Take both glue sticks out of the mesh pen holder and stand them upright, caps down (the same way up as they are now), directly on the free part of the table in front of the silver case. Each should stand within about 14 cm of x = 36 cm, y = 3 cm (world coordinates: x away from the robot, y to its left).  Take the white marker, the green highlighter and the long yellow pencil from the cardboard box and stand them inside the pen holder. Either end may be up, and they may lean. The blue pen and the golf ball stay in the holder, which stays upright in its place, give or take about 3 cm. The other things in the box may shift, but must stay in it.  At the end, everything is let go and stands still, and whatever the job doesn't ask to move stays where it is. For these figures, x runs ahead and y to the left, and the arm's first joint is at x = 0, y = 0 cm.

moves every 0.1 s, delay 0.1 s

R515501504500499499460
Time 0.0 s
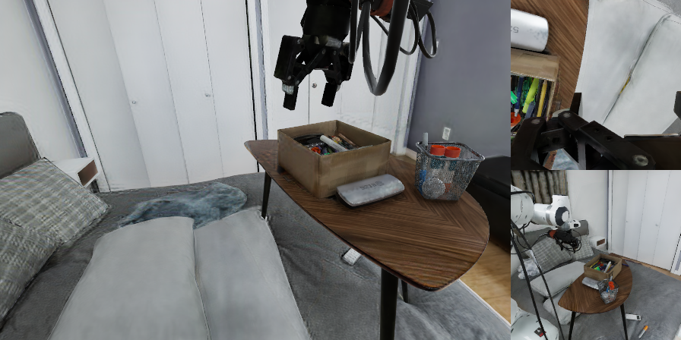C525 R522528364482598506420489441088e614456270

R529502507500497498460
R541503510499496497460
R551502511499496496460
R555501510500496496469
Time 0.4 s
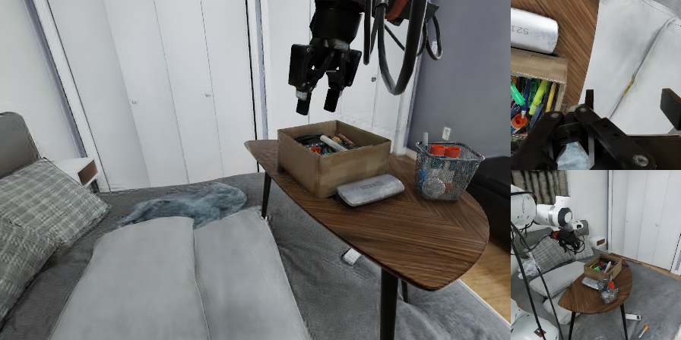C525 R527529367483598505421489440063e615456270

R555500509500495496478
R555500507500495495487
R555500507500495495500
R553501506500495495500
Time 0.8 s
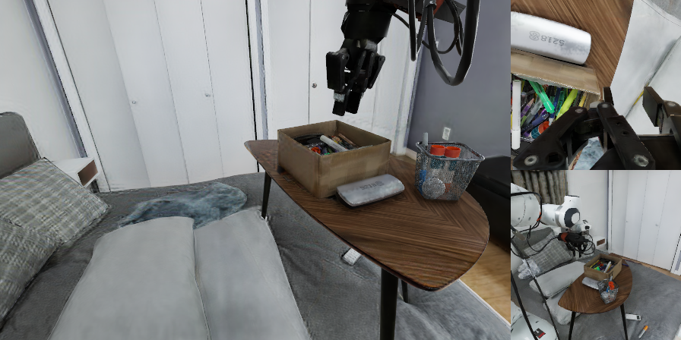C525 R542530371486599503423491437036e617456268

R553501507500495496500
R554501507500495496500
R553501506500495496500
R553501506500495495500
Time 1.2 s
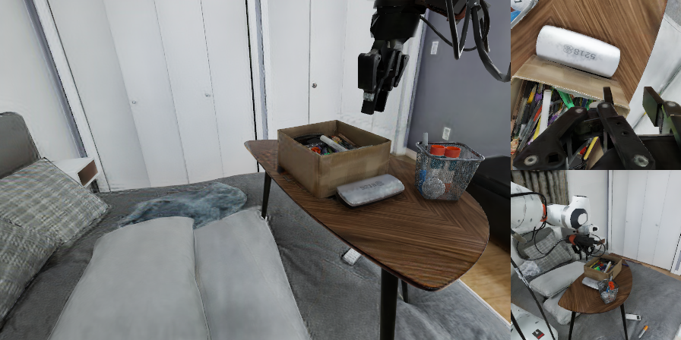C525 R556532375489599502425493434036e619456267

R553501506500494495500
R552501506499495495500
R552501506499495496500
R553502507499494496500
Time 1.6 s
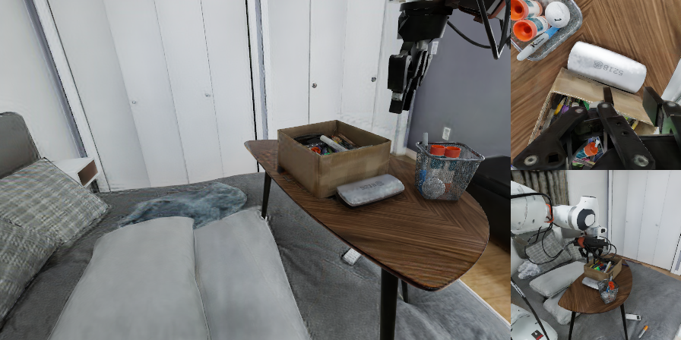C525 R570533378493600502428496430036e621456266

R551502506499494495500
R551505506499495495500
R550507506500496496500
R547509506500496497500
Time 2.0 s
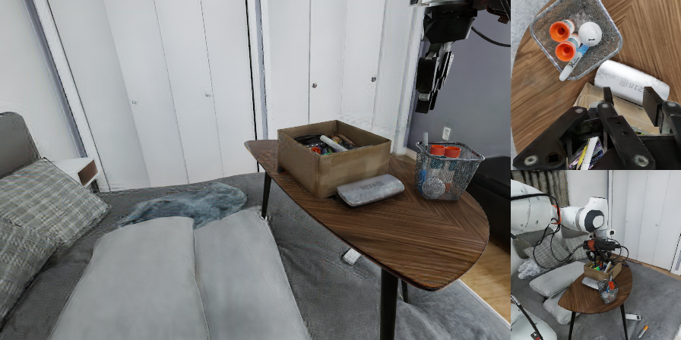C525 R584534381496600501432498427036e621456266

R535507504500497497500
R529508504500497498500
R523509505501498498500
R522510506
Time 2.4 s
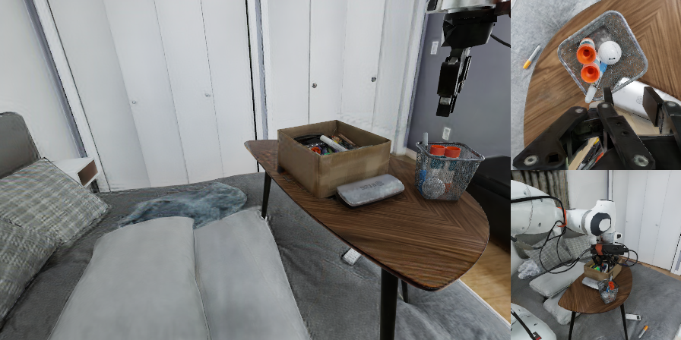C525 R594537382498600499433498426036e622456266

R520510507
R518509508501498499500
R516508508
R515507508
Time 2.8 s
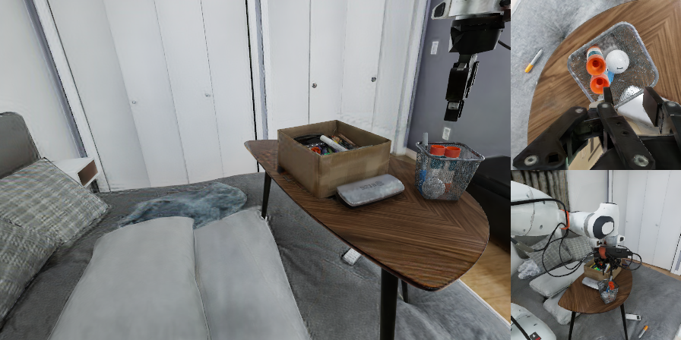C525 R598540383498600498434498425036e622456267

R514507508
R514507507502499498500
R513506507502499498500
R511504506
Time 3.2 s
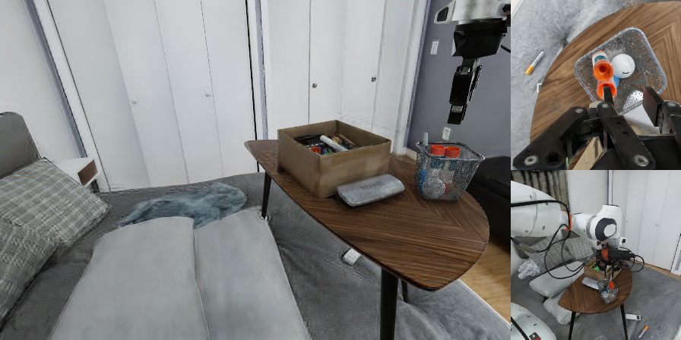C525 R601541384499600498434498425036e622456267

R509502506
R507501506
R507501505
R507501505
R507501505
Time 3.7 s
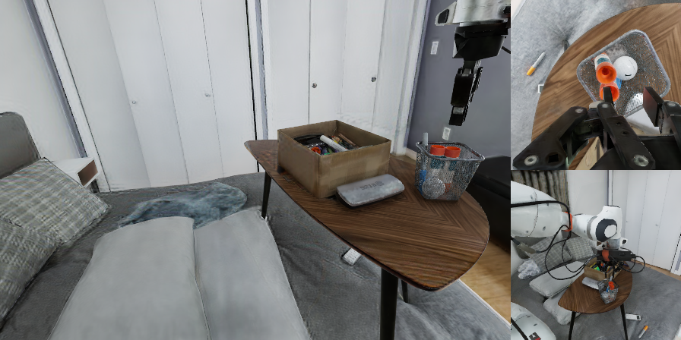C525 R601542384499600498434498425036e622456268

R506501504
R504501503
R501501502
R500500501
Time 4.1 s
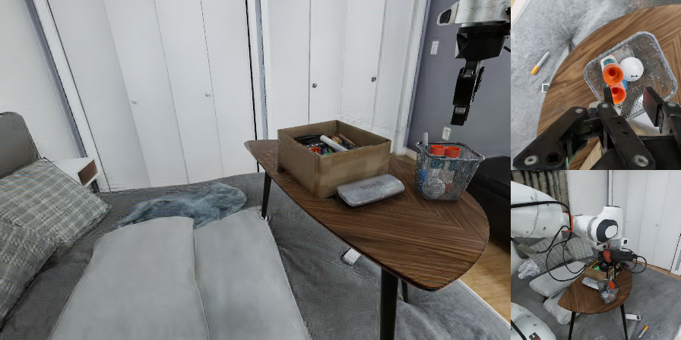C525 R603542385500600500435500424036e622456268

hold
hold
R501509500500503500500
R503517500500505500500
R504523500500507500500
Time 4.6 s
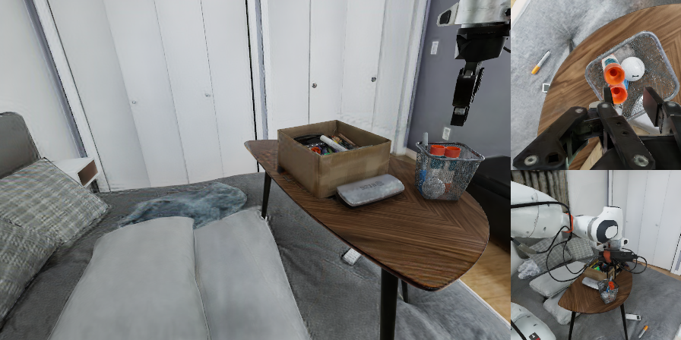C525 R603543385500600500435500424036e622456268

R503518500500506500500
R501516500500505500500
R500512500500505500500
R500511499500505500500
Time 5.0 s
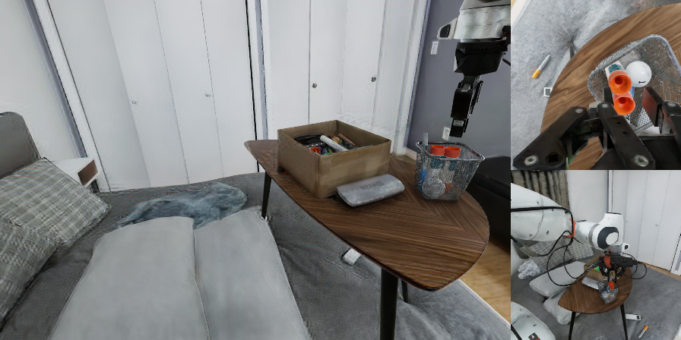C525 R604549385500600500432500426036e622456269

R500511499500504500500
R500510499500504500500
R500510500500504500500
R501510500500504500500
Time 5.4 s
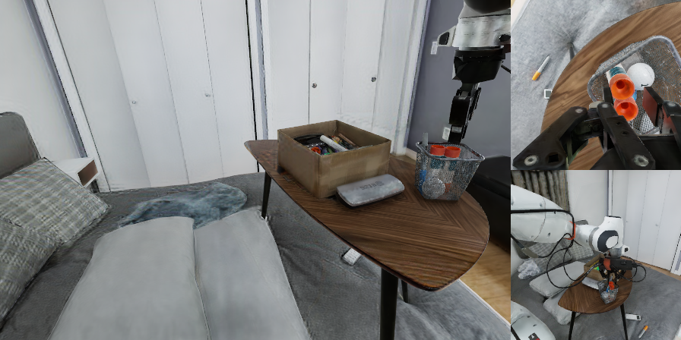C525 R605552385500600500431500427036e621456270

R501508500500504500500
R500505499500504500500
R500502499500503500500
R499500499500503500500
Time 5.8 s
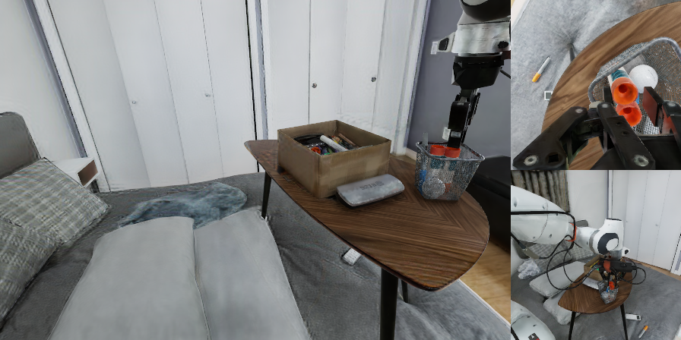C525 R605555385500600500430500428036e621456271

R499500500500503500500
R499500500500503500500
hold
hold
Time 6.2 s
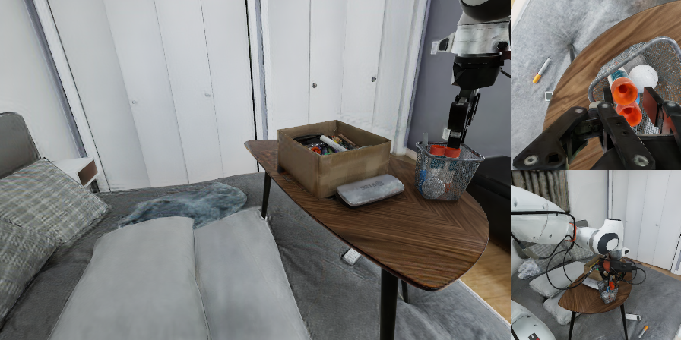C525 R605555385500600500429500429036e621456271

hold
hold
R499503500
R499506501
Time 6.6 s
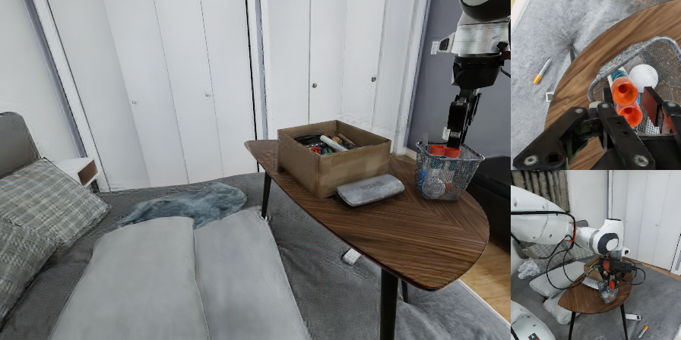C525 R605555385500600500428500430036e621456271

R499506501
R499507500
R499508500
R499507500
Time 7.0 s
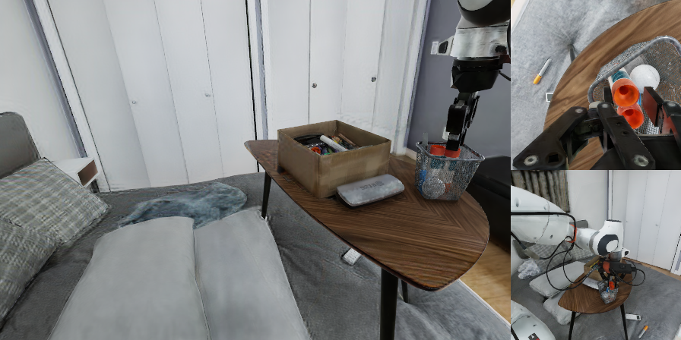C525 R605556385500600500428500430036e621456271

R498507499
R497507497
R497506497
R497507497
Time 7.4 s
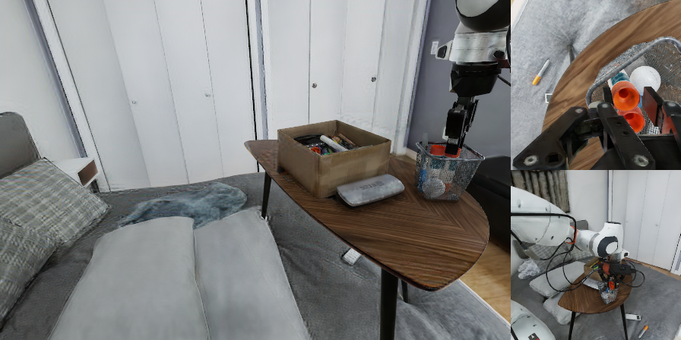C525 R605558385500600500428500430036e621456272

R497508498
R497508498
R497506499
R497503499
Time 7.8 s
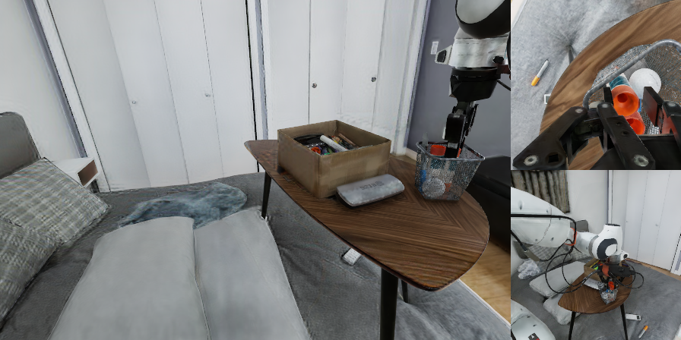C525 R604560385500600500428500430036e621456272

R497501500
R497501500
R498500500
R498500500
R498500500
R498500500
R498500500
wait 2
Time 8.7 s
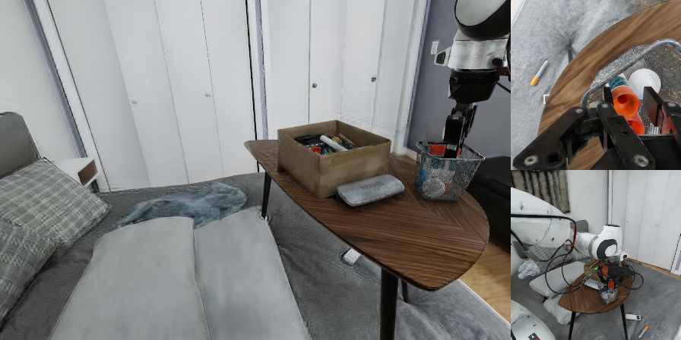C525 R604561384500600500429500430036e621456272

hold
hold
R500500500500500500464
R500500500500500500464
R500500500500500500466
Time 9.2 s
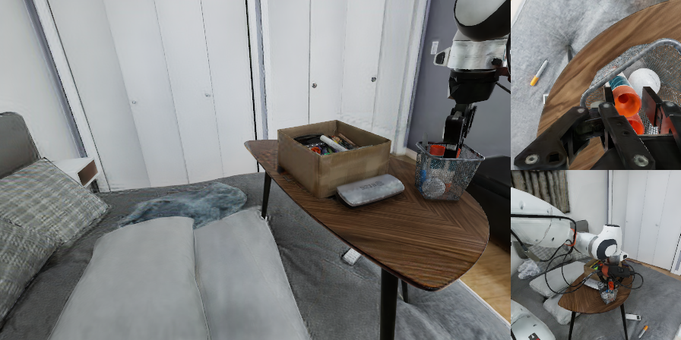C525 R604561384500600500429500430031e621456272

R500500500500500500472
R500500500500500500472
R500500500500500500472
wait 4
R498494498
R497488495
R497468495
R498449494
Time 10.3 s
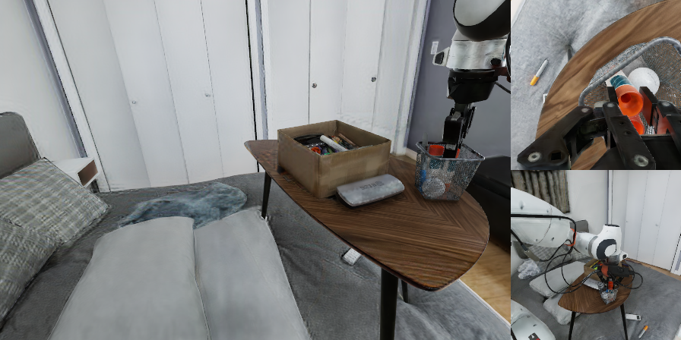C525 R603561384500600500429500430028e621456271

R499432494
R500424493
R500423492
R500425491
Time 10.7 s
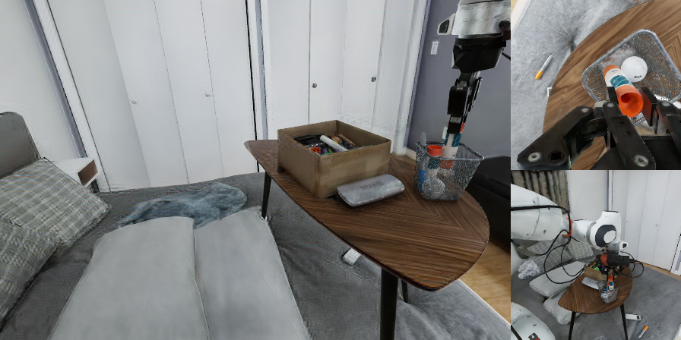C525 R602544385500600501429501430028e622456267

R500447492
R499469493
R499486493
R499495493497500501490
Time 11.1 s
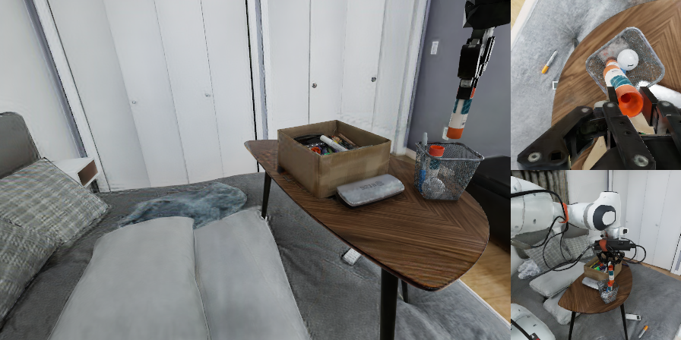C525 R603529384501600503429502430028e622457264

R499496493497500501490
R499496494497500501490
R498495495
R498495497
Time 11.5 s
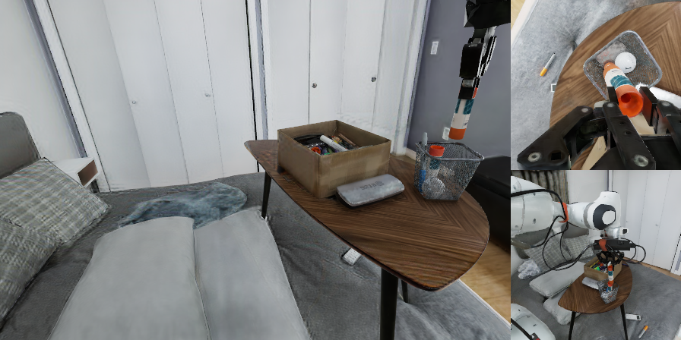C525 R603529383501600501429501430028e622457264

R498497499
hold
hold
hold
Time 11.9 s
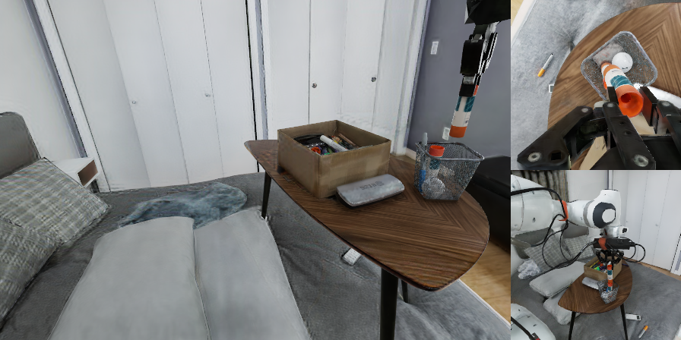C525 R602528383500600500428500430028e623457264

hold
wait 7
R488500491500499500490
R477500482500497500490
R467500473500496500490
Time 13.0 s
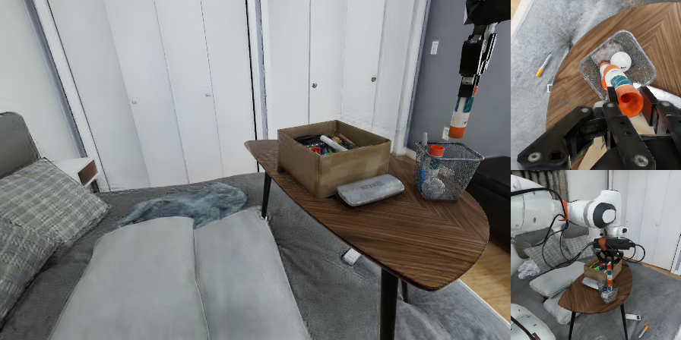C525 R601528382499600499429499430028e623457264

R462500466501497499490
R462500461502497499490
R464501460502497499490
R466506460502498499490
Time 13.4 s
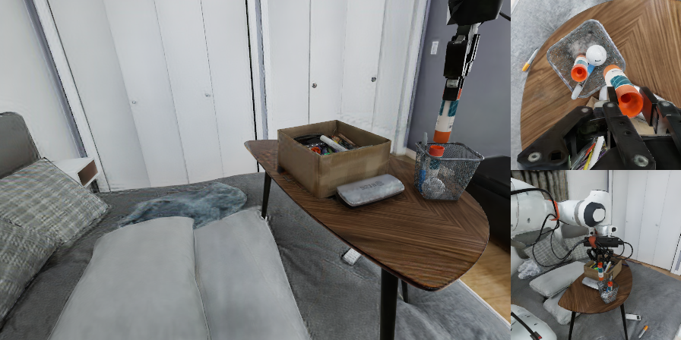C525 R589528375499600498433498426028e623457261

R467511461502498499490
R468515462501498499490
R470521465
R472527468502499500490
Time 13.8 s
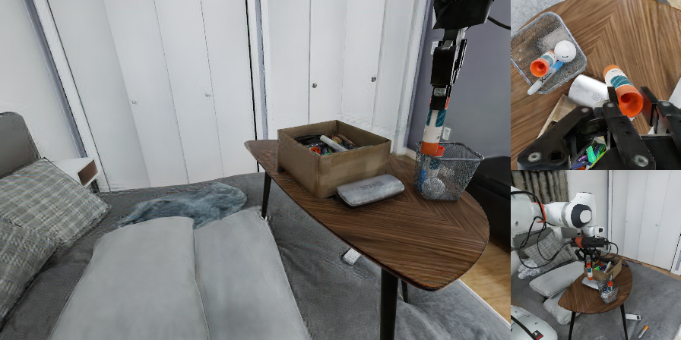C525 R578530365500600498436498423028e625459256

R473531471503499500490
R474535474504499500490
R475537475504499500490
R476537476504499500490
